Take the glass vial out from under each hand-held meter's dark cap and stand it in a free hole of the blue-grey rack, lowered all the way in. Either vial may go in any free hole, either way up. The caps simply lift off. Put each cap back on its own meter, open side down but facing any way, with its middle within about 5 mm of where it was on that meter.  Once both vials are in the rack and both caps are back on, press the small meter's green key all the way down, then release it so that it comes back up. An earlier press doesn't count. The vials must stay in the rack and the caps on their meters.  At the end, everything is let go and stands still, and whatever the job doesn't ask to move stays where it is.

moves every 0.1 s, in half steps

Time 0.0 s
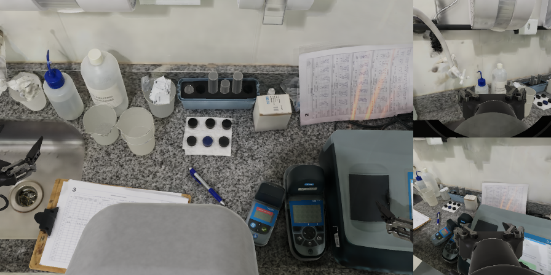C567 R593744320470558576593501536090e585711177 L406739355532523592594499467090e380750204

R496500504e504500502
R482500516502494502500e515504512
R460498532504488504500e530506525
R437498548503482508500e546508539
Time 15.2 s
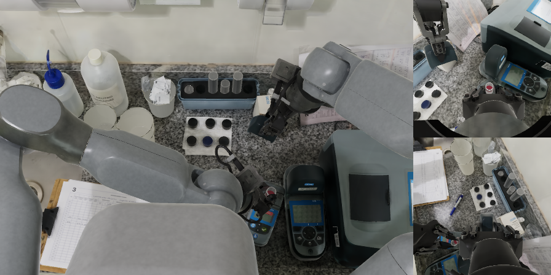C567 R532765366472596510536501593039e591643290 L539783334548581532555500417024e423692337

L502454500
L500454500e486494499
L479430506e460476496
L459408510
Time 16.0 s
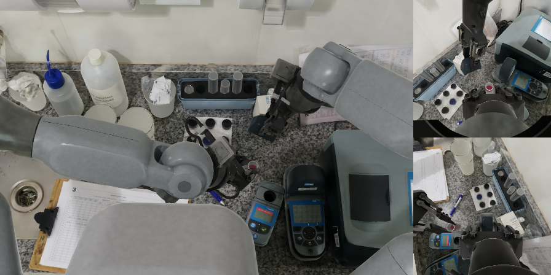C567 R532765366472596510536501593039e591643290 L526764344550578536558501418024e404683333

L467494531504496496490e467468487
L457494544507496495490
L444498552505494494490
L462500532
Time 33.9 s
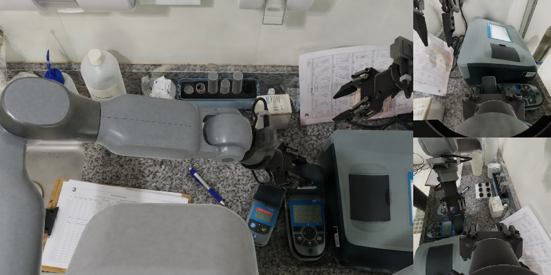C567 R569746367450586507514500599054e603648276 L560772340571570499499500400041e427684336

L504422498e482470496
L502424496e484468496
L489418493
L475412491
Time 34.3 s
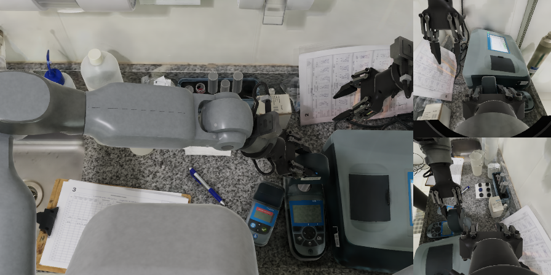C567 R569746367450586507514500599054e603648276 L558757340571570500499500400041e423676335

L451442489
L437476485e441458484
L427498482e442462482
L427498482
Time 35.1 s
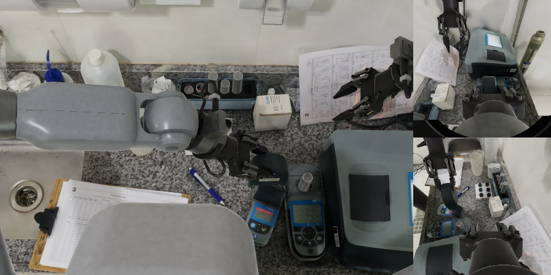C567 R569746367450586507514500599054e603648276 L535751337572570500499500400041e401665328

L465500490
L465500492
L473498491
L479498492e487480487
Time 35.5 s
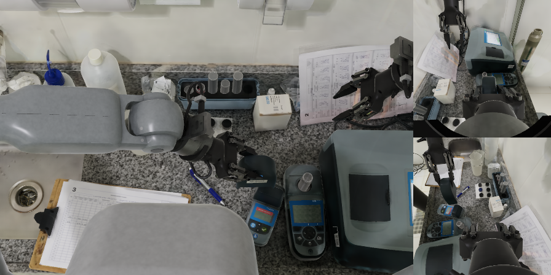C567 R569746367450586507514500599054e603648276 L528750336571570500499500400041e396662325

L483500492e493478489
L485500494
L485500494
L486500495
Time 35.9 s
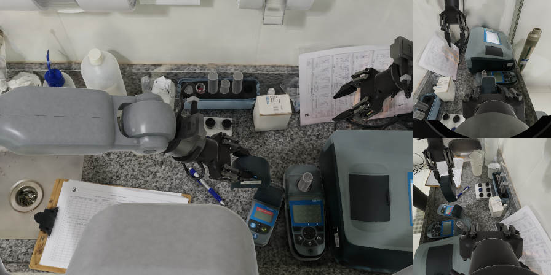C567 R569746367450586507514500599054e603648276 L525750336571570500499500400041e395660324

L486500495
L492500495
L496498496
L500498496
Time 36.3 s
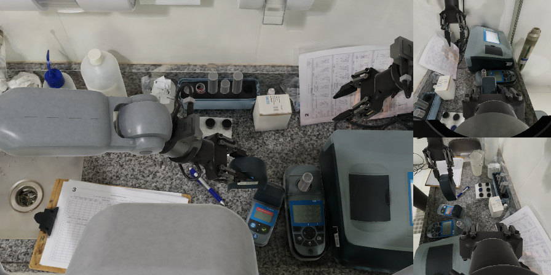C567 R569746367450586507514500599054e603648276 L524750335571570500499500400041e393660323

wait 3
R502514482500496500500e507506493
R500546440498486498500e523518472
R489580394496476498500e537532450
R467592372498470502500e544544440
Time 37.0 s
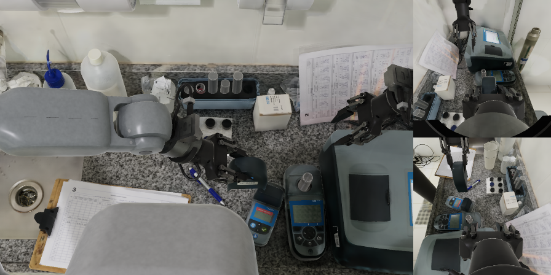C567 R568757353452588500501501600054e607651270 L524750335571570499499500400041e393660323

R452580380499470506500e542546442
R456548419501480506500e528536459
R477518467502492504500e512516479
R492500495
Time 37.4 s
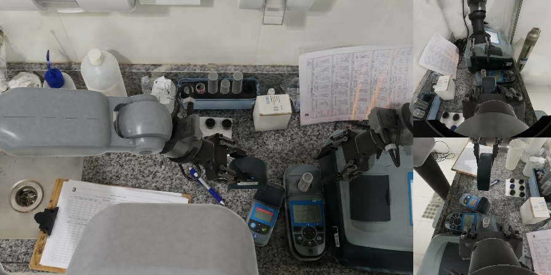C567 R562766339450586494489501599054e612657264 L524750335571570499499500400041e393660323

hold
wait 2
R496510500502500500492
R492522499502500500492
R488530495500500500494
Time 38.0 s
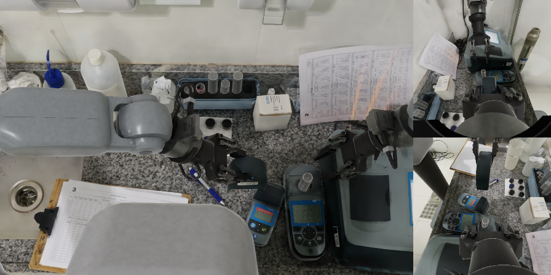C567 R562768340450587495489500599048e613658264 L524750335571570499499500400041e393660323

R486532495
R486530497e510526505
R488530495e512528503
R488520495
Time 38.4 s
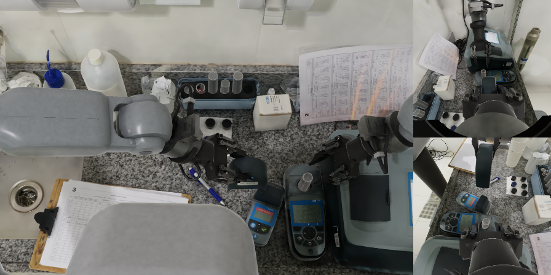C567 R559774339450587495489500599047e614662265 L524750335571570499499500400041e393660323

R488520497
R486524499
R486530497
R490520495
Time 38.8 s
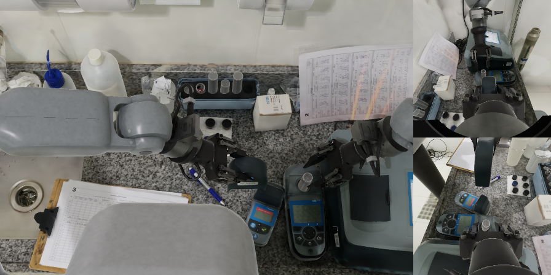C567 R557778339450586495490500599047e614663267 L524750335571570499499500400041e393660323

R496510496498500500492
R498502500500500500492
R500500502500500500484
R500500502500500500484
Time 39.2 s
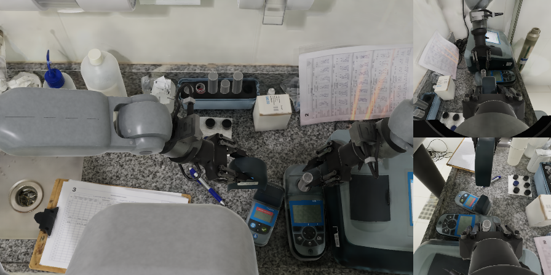C567 R557779339450586495490500599034e614663268 L524750335571570499499500400041e393660323

R500500500500500500484
R500500500500500500484
R500500500500500500484
R500500500500500500485
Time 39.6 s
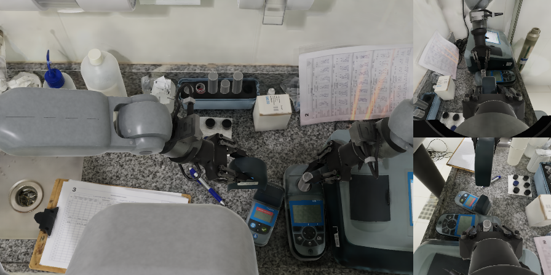C567 R557779339450586494490500599024e613663268 L524750335571570499499500400041e393660323

R500500500500500500492
R500500500500500500492
R500488500500500500492
R500476500
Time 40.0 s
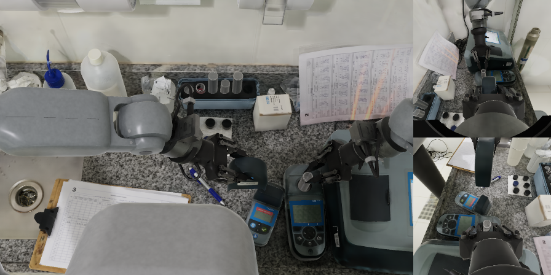C567 R557777339450586494490500599024e613663267 L524750335571570499499500400041e393660323

R500470500
R500470500
R500470500
R500474500
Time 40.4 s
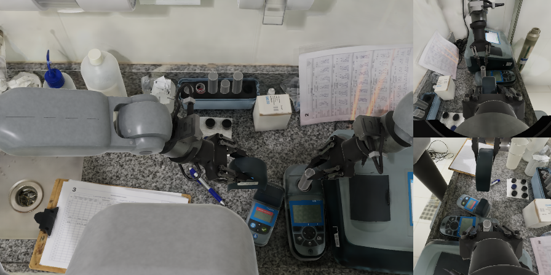C567 R557772339450586494489500599024e614661265 L524750335571570499499500400041e393660323

R498474502
R498472502e503504488
R500470504e503502488
R497468508
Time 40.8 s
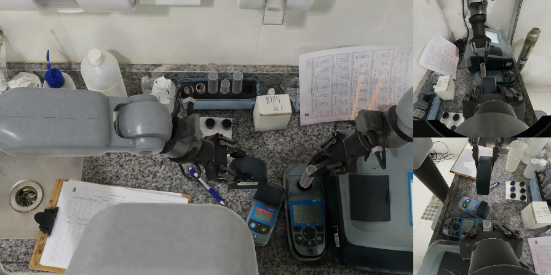C567 R557767339450586494489501599024e614661263 L524750335571570499499500400041e393660323

R497468508
R499474506
R500486504
R500494502
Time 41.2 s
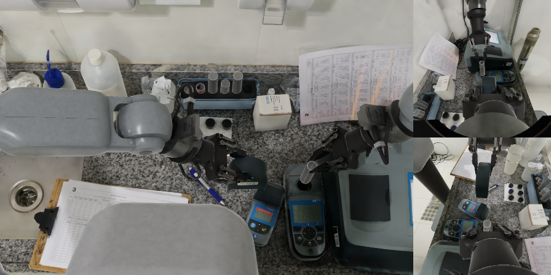C567 R556763340450586494490500599024e614660262 L524750335571570499499500400041e393660323

hold
hold
R493496509502502502490e500500500
R473488529505512509490e500500502
R452478559508526515490e500498504
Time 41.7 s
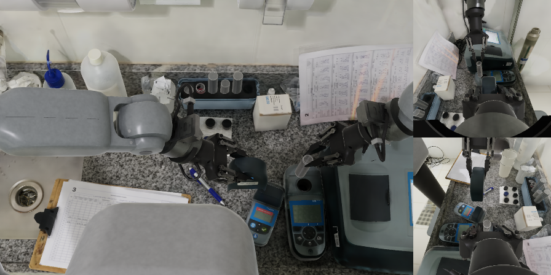C567 R553761345446584500497497600024e614660262 L524750335571570499499500400041e393660323

R437468580512536519490e498498504
R438462594512544523490e497498506
R447460599510550523490e497498508
R465466599506554521490e497498508
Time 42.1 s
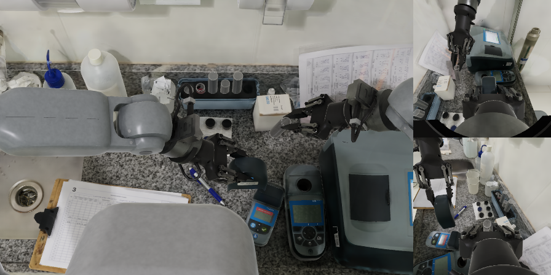C567 R541752366438573528533492594024e613659263 L524750335571570499499500400041e393660323

R481472588502554518490e497498508
R498484574499552514490e497498508
R508496557495546510490e497500508
R514504540493538505490e497500508
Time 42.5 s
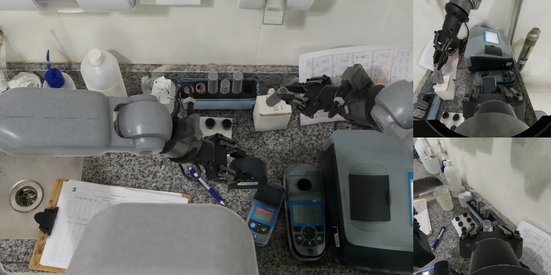C567 R542749381446568549565498576024e613659265 L524750335571570499499500400041e393660323

R514508524494528503490e497500506
R507506511496516502490e500500504
R502504502e500500504
hold
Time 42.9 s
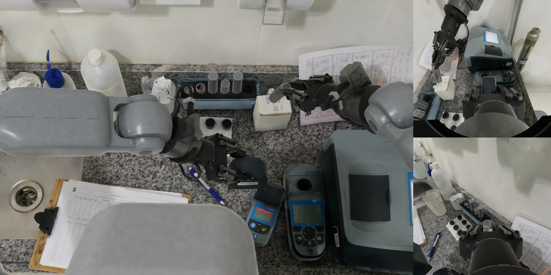C567 R544750383450569553573500569024e612659265 L524750335571570499499500400041e393660323

hold
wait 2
R493502509
R484504518
R480504522
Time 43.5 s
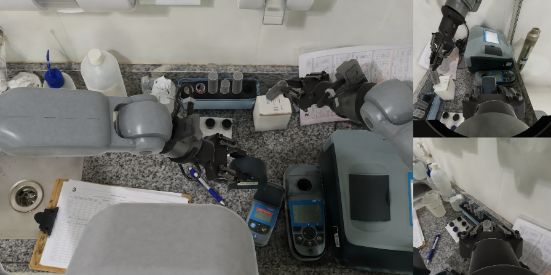C567 R542750386450569553573500569024e611658268 L524750335571570499499500400041e393660323

R480506522
R480504522
R480504522
R480504522 Le506488497
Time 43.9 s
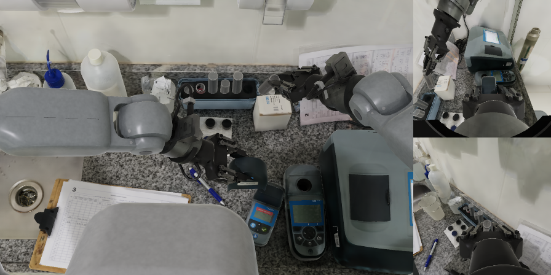C567 R537751390450569553573500569024e608656274 L524750335572570499499500400041e394660323

R486504517 Le506488497
R488506515 L508506503
R486508517 L522508502
R484508516 L529506507
